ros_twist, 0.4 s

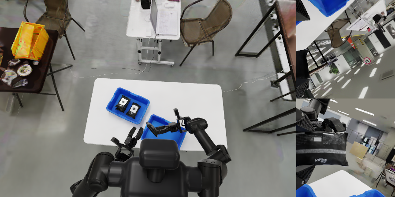R 286 -7 237, -26 96 -12, 46 2 -89, 64. L 317 102 250, 92 -40 -4, -18 -51 84, 104. Camera 23 33 1507, 37 2 -93, 6 -100 1

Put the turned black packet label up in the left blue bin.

right_twist: {linear: {x: 0.015, y: 0.079, z: 0.074}, angular: {x: 0.56, y: 0.55, z: -0.01}}
right_gripper: {position: 0.044}
left_twist: {linear: {x: -0.101, y: -0.051, z: 0.076}, angular: {x: -0.69, y: -0.33, z: 0.32}}
left_gripper: {position: 0.104}
